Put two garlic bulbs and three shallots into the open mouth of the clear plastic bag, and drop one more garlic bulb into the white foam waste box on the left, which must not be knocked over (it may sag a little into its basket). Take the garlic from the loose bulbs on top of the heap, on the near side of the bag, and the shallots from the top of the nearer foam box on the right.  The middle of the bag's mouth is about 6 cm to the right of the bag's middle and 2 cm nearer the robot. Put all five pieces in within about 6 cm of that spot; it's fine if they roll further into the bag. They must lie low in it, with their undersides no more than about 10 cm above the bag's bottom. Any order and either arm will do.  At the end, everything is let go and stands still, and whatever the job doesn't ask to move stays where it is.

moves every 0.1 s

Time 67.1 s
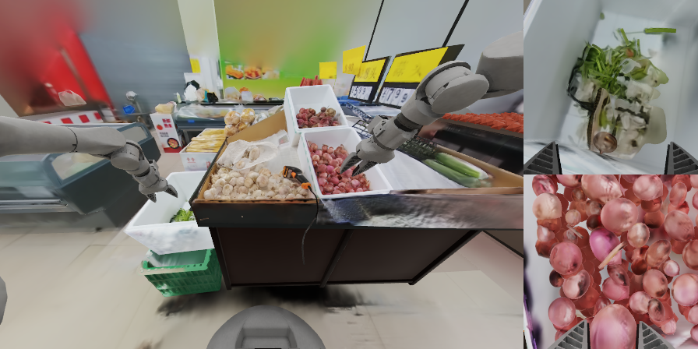C532 R588579377489588545598518488039e632506267 L377632396486591538594500535090e398507295 E500533

R499489501
R500494501e498492499
R499497500e499494499
R498497501
R498498501
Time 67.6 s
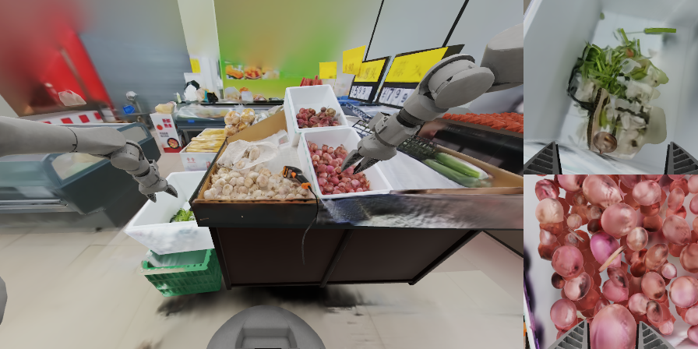C532 R589577377490588545598517488039e631504266 L377632396486591538594500535090e398507295 E500533

R498498501
R499499501
hold
hold
R500497505501500499500e498496503
R499490519503499496500e493487511
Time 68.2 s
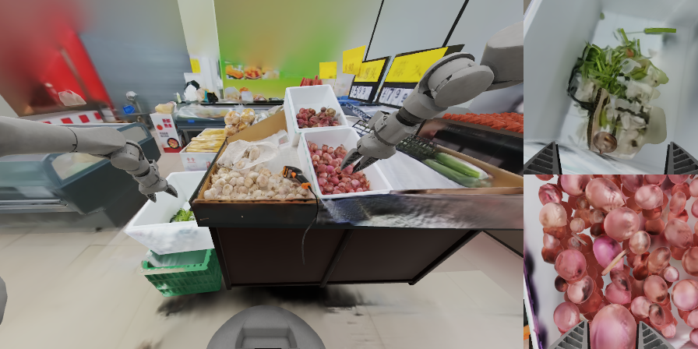C532 R588575380490588547598517488039e630502269 L377632396486591538594500535090e398507295 E500533

R494483538506496492500e485478523
R481481553509493489500e476472535
R457483563510488488500e465471546
R426488565510482489500e455476555
R396500558509478491500e446486560
